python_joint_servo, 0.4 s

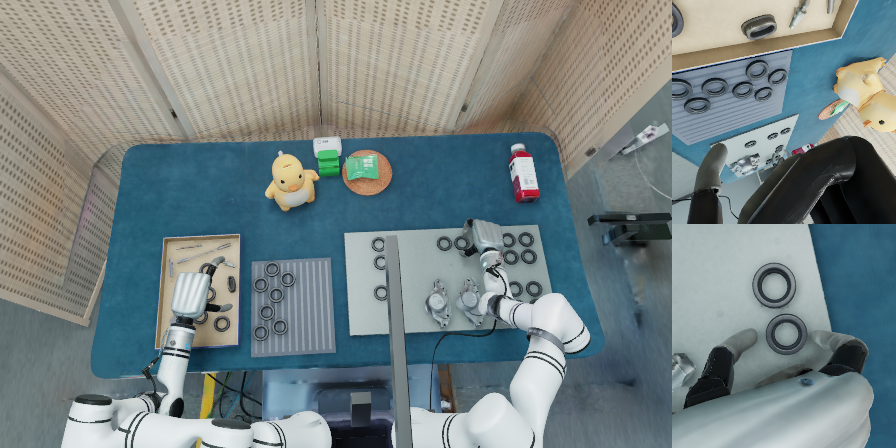R joints 46 -85 4 -68 -27 45 -16, 490 -345 28, 6 25 -97, 97 -26 -1, 55, tips 24 92 124, 19 137 143, -2 80 88, -16 86 79, -35 85 78. L joints -13 -69 -3 -95 87 81 5, 360 317 178, 40 -61 -68, 90 12 42, 102, tips -9 63 143, -4 154 153, 10 74 84, 22 85 73, 39 88 65. Camera 58 49 1342, 36 -2 -93, -4 -100 0
right.servo_j([0.798, -1.487, 0.064, -1.193, -0.474, 0.789, -0.279])
right.gripper.move(0.055)
right.move_thumb(0.024, 0.092, 0.124)
right.move_index(0.019, 0.137, 0.143)
right.move_middle(-0.002, 0.080, 0.088)
right.move_ring(-0.016, 0.086, 0.079)
right.move_little(-0.035, 0.085, 0.078)
left.servo_j([-0.222, -1.212, -0.051, -1.662, 1.526, 1.409, 0.089])
left.gripper.move(0.102)
left.move_thumb(-0.009, 0.063, 0.143)
left.move_index(-0.004, 0.154, 0.153)
left.move_middle(0.010, 0.074, 0.084)
left.move_ring(0.022, 0.085, 0.073)
left.move_little(0.039, 0.088, 0.065)

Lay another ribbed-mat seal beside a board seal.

right.servo_j([0.848, -1.439, 0.030, -1.460, -0.575, 0.961, -0.410])
right.gripper.move(0.060)
right.move_thumb(0.024, 0.092, 0.123)
